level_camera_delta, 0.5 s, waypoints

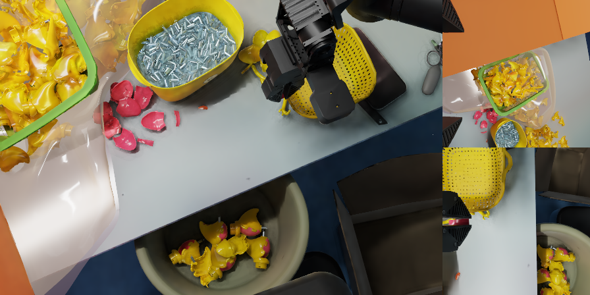R 104 909 328, -1 100 0, -92 -1 -38, 9. L -385 502 96, -3 84 55, 100 -2 9, 108. Camera 1026, 0 97 24, 100 0 0

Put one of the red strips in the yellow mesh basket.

R585499549501525500491
